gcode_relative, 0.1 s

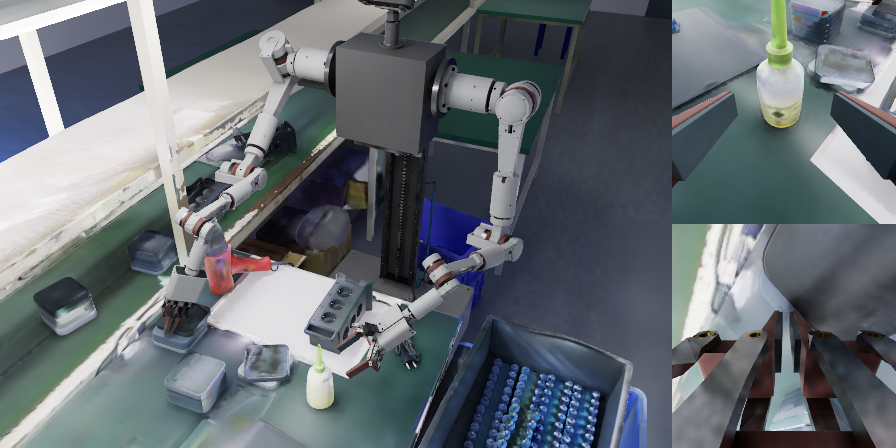R 718 -301 61, 32 -29 -90, -67 61 -43, 6. L 641 183 103, 56 -60 -57, -73 -68 0, 77. Camera 1499 621 1166, -73 -39 -56, -47 88 0

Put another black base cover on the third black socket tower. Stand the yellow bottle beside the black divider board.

T1 G91 G1 X-0.8 Y-0.5 Z3.8 A0.0 B0.0 C0.0 S0.0
T2 G91 G1 X0.0 Y0.0 Z0.0 A0.0 B0.0 C0.0 S77.8
